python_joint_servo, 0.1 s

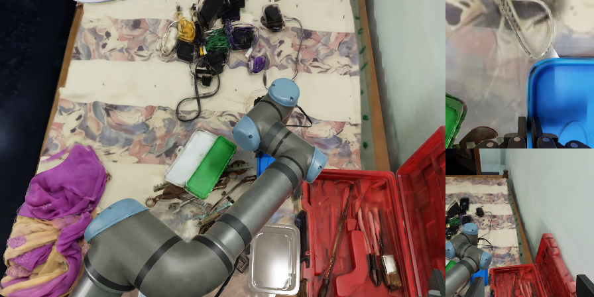R joints 68 -132 79 -91 -83 -12, 270 -235 730, 80 -20 -57, -17 -98 10, 88. L joints 53 -32 46 -96 -87 -37, 732 -60 28, -6 11 -99, 0 -99 -11, 8. Camera 203 22 1160, 43 2 -90, 5 -100 0
right.servo_j([1.191, -2.311, 1.384, -1.580, -1.448, -0.209])
right.gripper.move(0.088)
left.servo_j([0.931, -0.555, 0.803, -1.680, -1.522, -0.648])
left.gripper.move(0.008)

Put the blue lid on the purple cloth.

left.servo_j([0.931, -0.572, 0.777, -1.638, -1.522, -0.649])
left.gripper.move(0.000)
